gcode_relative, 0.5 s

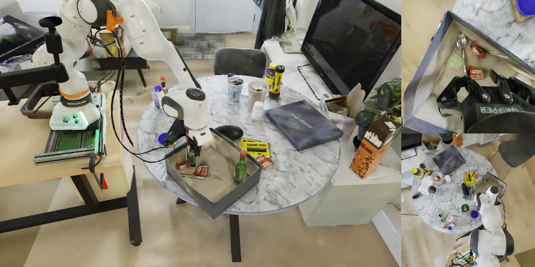R 457 -362 68, -3 1 -100, 52 85 -1, 60. Camera 307 -1080 907, 17 71 -68, 97 -24 -1

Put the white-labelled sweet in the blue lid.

G91 G1 X-0.2 Y-0.2 Z-14.5
